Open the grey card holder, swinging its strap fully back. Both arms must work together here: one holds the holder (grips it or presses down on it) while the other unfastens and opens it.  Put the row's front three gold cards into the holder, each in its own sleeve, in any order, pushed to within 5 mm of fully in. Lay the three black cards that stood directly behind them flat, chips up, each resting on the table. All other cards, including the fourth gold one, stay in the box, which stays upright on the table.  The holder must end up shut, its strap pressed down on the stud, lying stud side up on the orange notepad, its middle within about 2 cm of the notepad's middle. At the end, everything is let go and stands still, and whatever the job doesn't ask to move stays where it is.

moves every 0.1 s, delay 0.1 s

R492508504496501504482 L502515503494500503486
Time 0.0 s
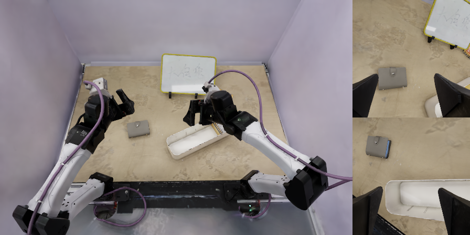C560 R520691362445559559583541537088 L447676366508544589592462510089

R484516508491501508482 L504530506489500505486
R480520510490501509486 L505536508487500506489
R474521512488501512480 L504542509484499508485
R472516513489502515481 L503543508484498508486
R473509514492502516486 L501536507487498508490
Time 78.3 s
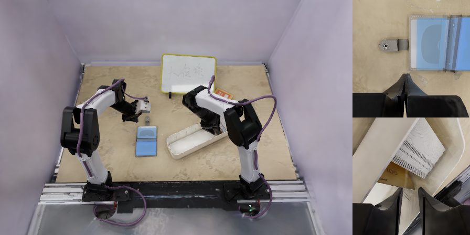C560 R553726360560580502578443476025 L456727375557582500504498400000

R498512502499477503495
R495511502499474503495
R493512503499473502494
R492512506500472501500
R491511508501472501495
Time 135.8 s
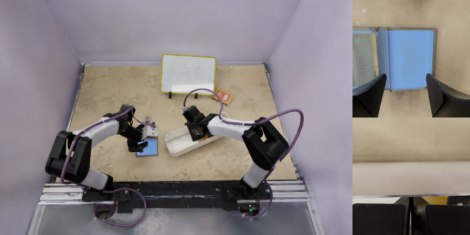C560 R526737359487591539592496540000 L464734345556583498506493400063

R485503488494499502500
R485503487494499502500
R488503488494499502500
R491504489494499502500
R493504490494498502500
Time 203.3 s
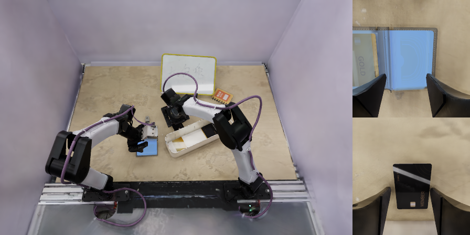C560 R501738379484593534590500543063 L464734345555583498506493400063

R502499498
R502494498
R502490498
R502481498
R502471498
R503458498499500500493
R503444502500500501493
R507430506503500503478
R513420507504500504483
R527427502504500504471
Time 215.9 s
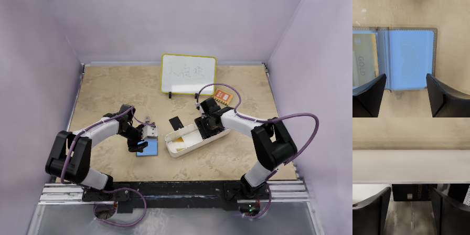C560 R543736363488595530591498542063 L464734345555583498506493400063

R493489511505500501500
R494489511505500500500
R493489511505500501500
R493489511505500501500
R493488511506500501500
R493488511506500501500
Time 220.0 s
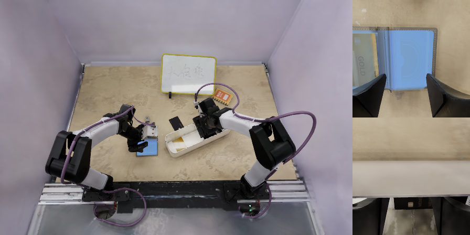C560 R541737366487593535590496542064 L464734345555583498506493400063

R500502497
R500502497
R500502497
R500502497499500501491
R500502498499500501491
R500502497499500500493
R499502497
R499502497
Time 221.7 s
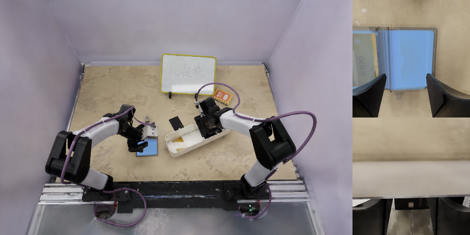C560 R541737366488592536591496542054 L464734345555583498506493400063

R499502496
R499502497
R499502497
R499502497
R499502497
R499502496
R499502496
R499502496
R499502496
R499502497
R499502497
R499502496
R499502496
R499498497
R500495498
R499489498
R499483497
R498472496
R499460496
R499446499
R501437501
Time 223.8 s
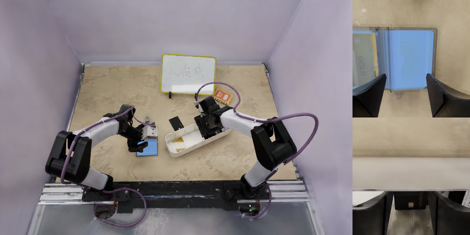C560 R541732364486594532590498543054 L464734345555583498506493400063

R501434502
R501435501
R494442507
R488448513
R478459522501501499500
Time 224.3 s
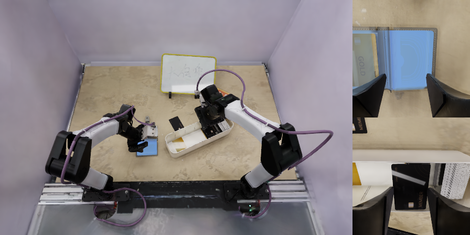C560 R539715367485593533591499542054 L464734345555583498506493400063

R472474527
R476487522
R476494523499501498500
R474495525
R473493527
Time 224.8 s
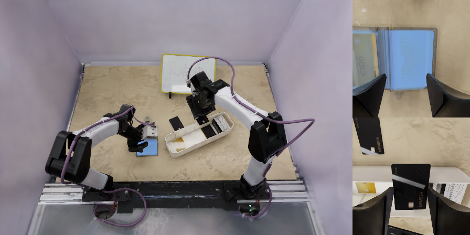C560 R528711377485594531591500542054 L464734345555583498506493400063

R472501527503501501500
R473508525503501500500
R479506521504501501500
R481513519505501501500
R484518515506500502500
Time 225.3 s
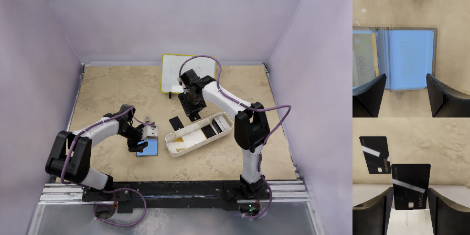C560 R520719383486595527591501542053 L464734345555583498506493400063

R486512513507500502500
R490521509506500501500
R492523507505501500500
R493520508505501501500
R493517509505501501500
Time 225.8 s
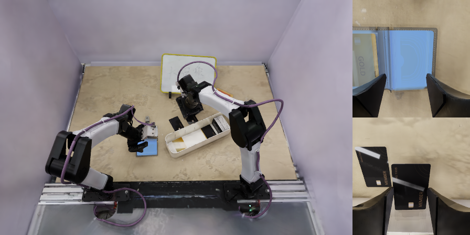C560 R519729384485595528591501542053 L464734345555583498506493400063

R493513509506500501500
R494509509506500501500
R495506508506500500500
R494504508505500500500
R495504508505500500500
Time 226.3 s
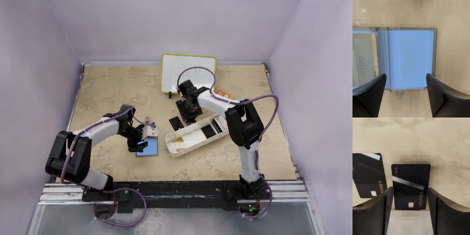C560 R518735385485594529591502542053 L464734345555583498506493400063

R495504507504500500500
R496503506504500500500
R496502506504500499500
R496502506504500499500
R497500506504500499500
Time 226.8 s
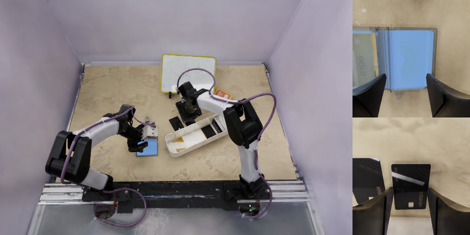C560 R518738385484594530591502542053 L464734345555583498506493400063

R497500505504500499500
R497500504504500499500
R497500504504500499500
R497500504503500499500
R497500504503500499500
R497500504503500499500
R497500504503500499500
R497499504503500499514
R497498504503500499505
R497498504503500499509
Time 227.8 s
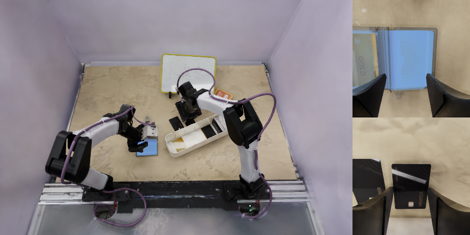C560 R517738385483594530591502542059 L464734345555583498506493400063

R499499505503501499500
R499499504503501499500
R500498505503501499500
R500499505503501499500
R501499505503501499500
R501494505503501499500
R501490505503501498500
R501480505503501498500
R501471505503501498500
R501457505503501499493
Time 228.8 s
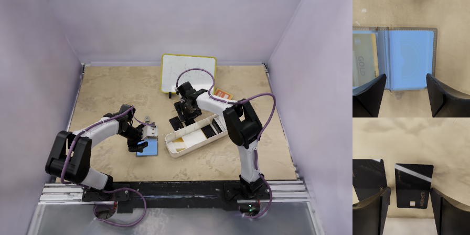C560 R517738385483594530590502543063 L464734345555583498506493400063

R500444508504501499493
R505432507505501500478
R511424503506501500483
R525426492505501500471
R534430483505500500483
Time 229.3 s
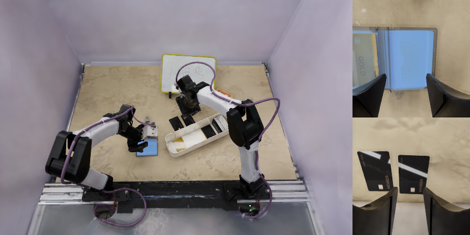C560 R517726385484595529590502543039 L464734345555583498506493400063

R542443478505500500473
R547459473504500499484
R544475471502499498488
R541486473502498498490
R540492475503498498491
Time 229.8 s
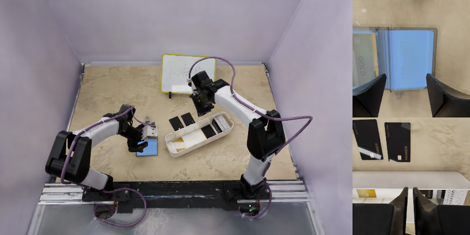C560 R531713377484594531591503541006 L464734345555583498506493400063

R535493480504498499500
R529500486506498500500
R523507493508498501500
R515506498508498500500
R509510504508498500500
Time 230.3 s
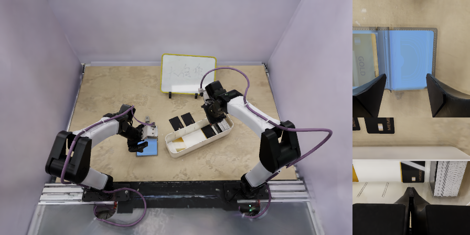C560 R544718366486595527591503540000 L464734345555583498506493400063

R502508512509498501500
R501510513509498501500
R502510512508499501500
R501507514508499501500
R500506514508499501500
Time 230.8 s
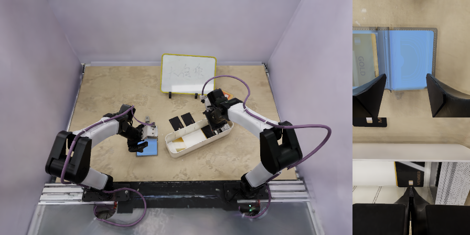C560 R546727364484595528591503541000 L464734345555583498506493400063

R500505513507499500500
R500503511506499499500
R500502510505499499500
R501502510504499499500
R501503509504499499500
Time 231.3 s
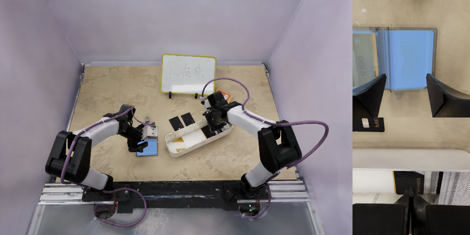C560 R546730365483594530591503542000 L464734345555583498506493400063

R501505509504499499500
R502502508504499499500
R502499508504499499500
R501495509505500499500
R501495509504500499500
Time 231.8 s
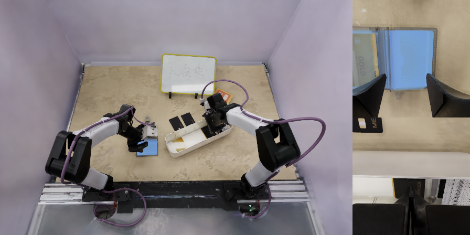C560 R545733366483594530591503542000 L464734345555583498506493400063

R502495508504500499500
R502495508504500498500
R502495507504500498500
R502495506503500499500
R502495505
